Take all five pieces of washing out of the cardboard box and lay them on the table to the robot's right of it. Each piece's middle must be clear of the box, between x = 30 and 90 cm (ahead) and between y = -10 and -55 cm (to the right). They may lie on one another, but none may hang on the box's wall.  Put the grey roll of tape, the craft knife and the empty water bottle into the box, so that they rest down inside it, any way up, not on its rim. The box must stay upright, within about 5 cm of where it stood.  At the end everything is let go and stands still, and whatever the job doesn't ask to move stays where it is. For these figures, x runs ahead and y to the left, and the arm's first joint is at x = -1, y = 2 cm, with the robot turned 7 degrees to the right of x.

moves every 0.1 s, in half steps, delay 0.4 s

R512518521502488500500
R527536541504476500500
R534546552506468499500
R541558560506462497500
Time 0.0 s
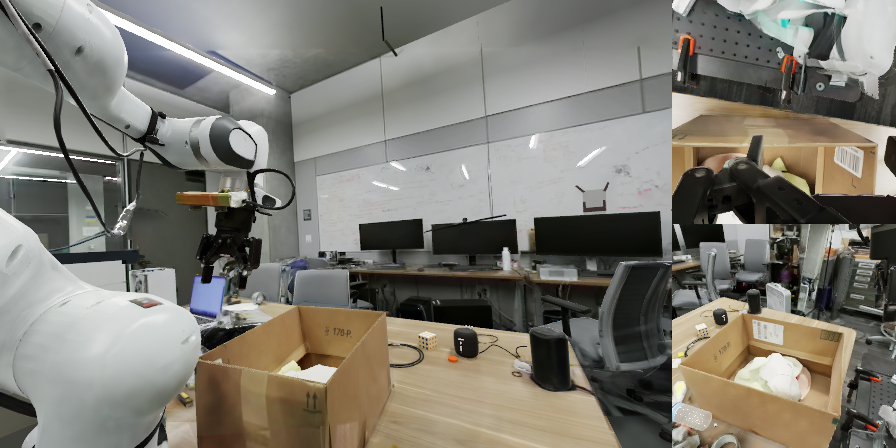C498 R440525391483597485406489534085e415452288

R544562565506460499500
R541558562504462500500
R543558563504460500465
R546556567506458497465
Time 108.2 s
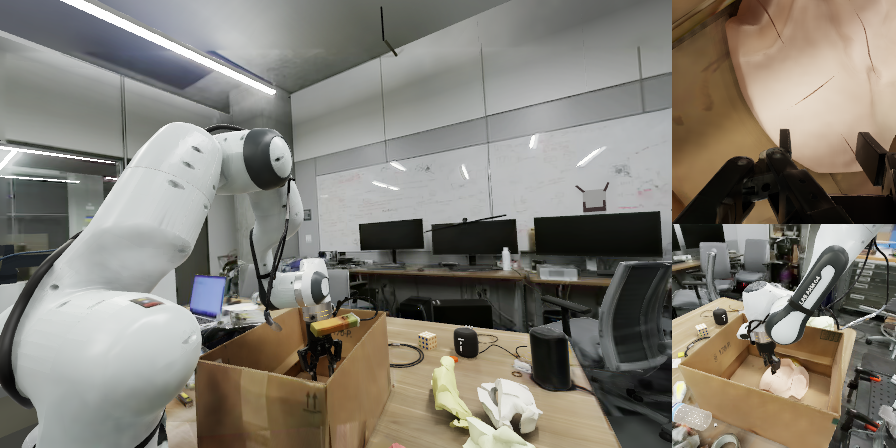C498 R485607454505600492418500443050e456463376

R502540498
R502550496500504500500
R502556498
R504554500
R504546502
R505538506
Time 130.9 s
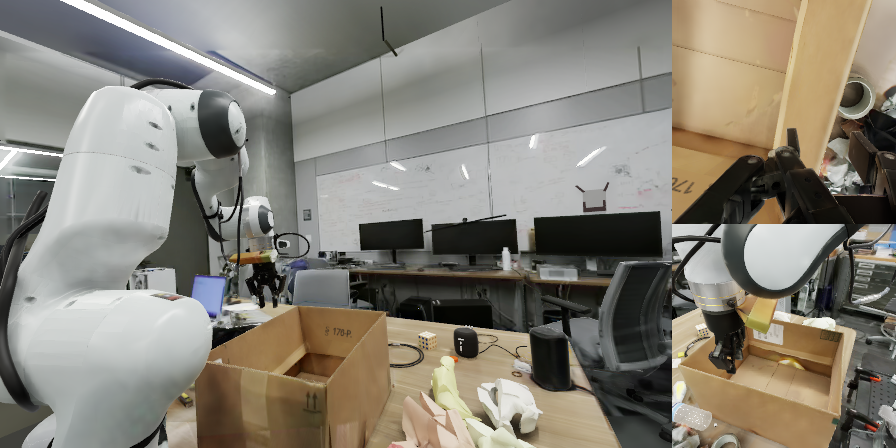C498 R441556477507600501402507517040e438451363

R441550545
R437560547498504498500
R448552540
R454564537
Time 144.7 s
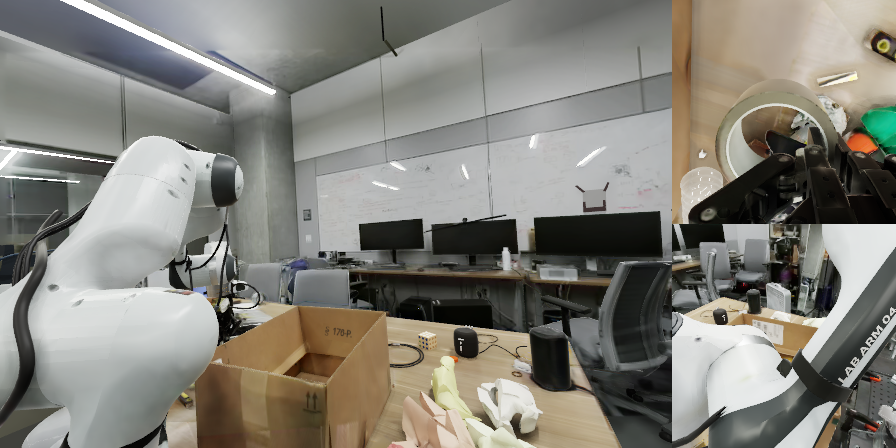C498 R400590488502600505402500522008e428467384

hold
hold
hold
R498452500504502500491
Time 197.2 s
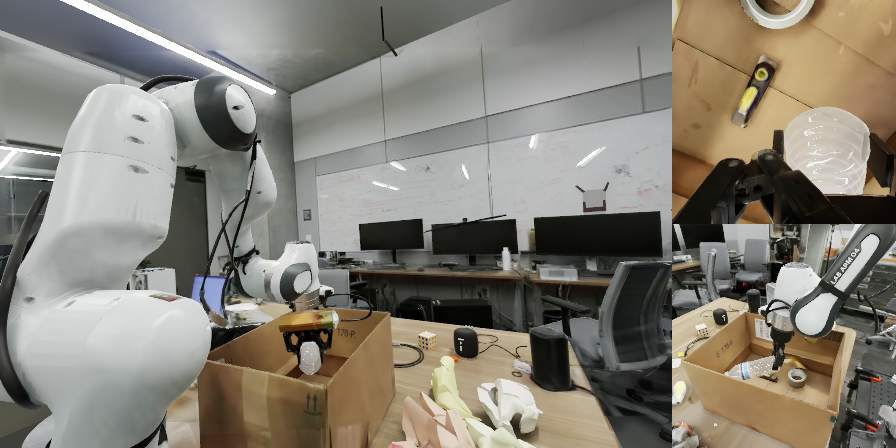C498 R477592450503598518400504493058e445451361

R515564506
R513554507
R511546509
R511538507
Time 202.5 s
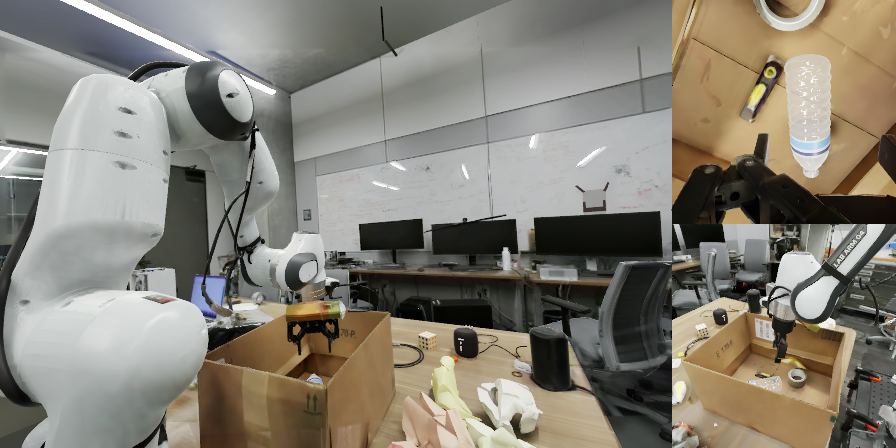C498 R480582449501598518400502492078e445447353

R505476511
R508500513
R508506513
R508504515
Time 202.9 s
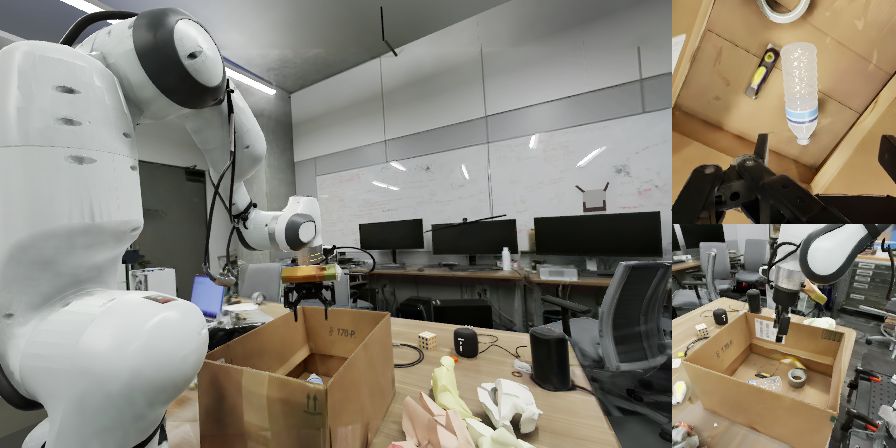C498 R479560448501598518400502492078e441443338

R506502513
R505500509
R503500506
hold
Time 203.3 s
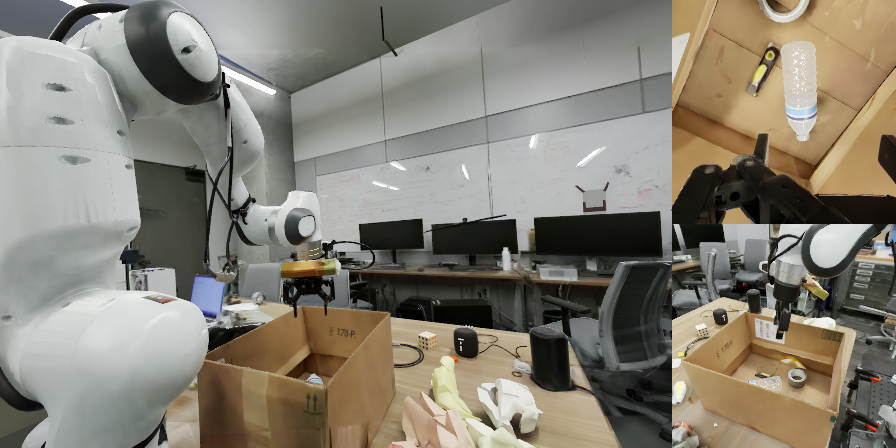C498 R479558448501598518400502492078e440442337

hold
hold
hold
hold
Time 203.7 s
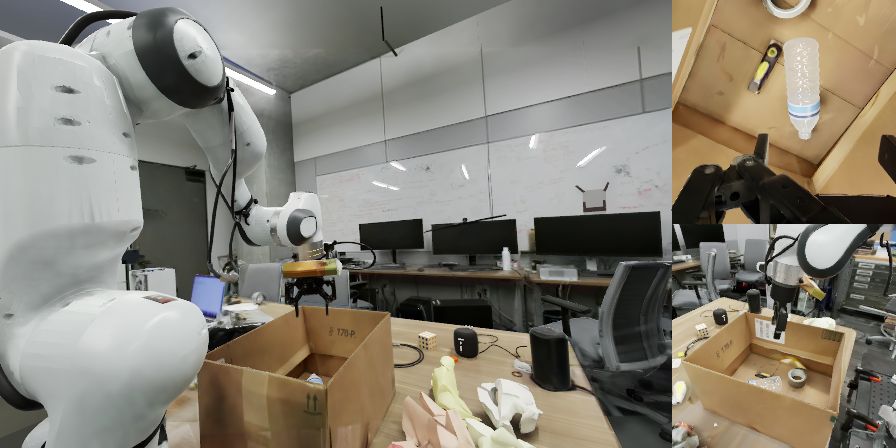C498 R480558450501598518400503492078e441443339

hold
hold
hold
hold
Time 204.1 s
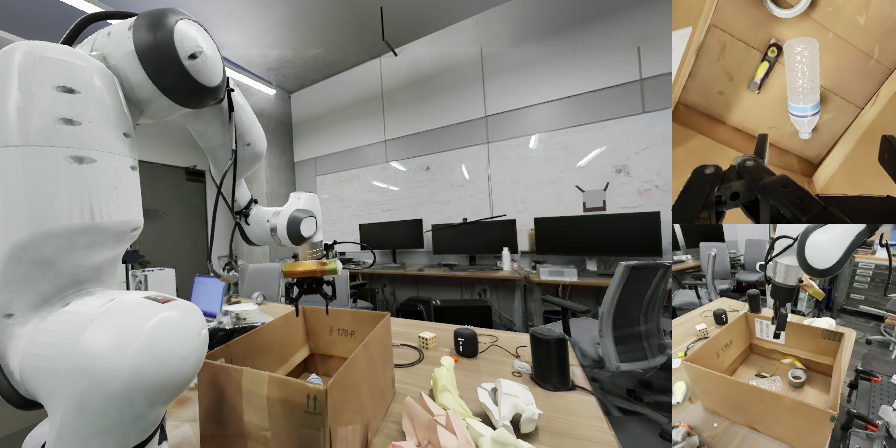C498 R480558450501598518400503492078e441443339

hold
hold
hold
hold
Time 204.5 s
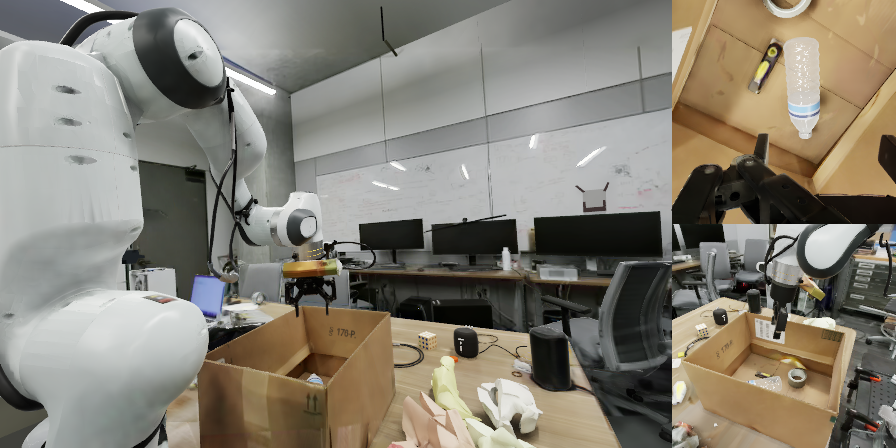C498 R480558450501598518400503492078e441443339

hold
hold
hold
hold
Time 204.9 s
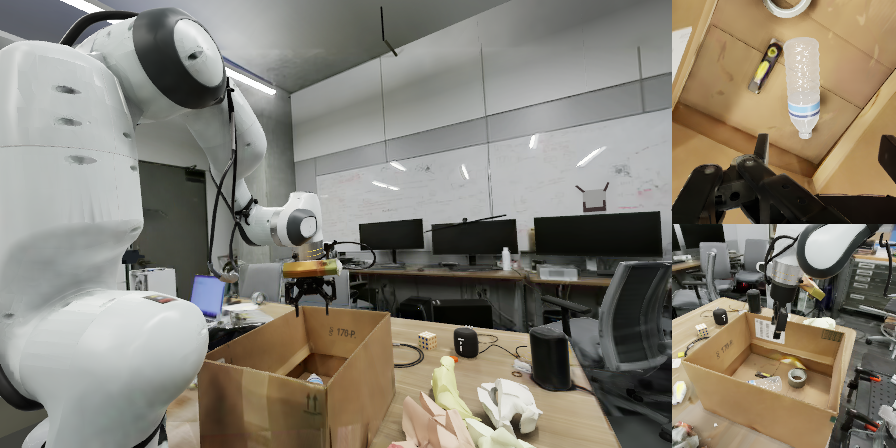C498 R480558450501598518400503492078e441443339

done
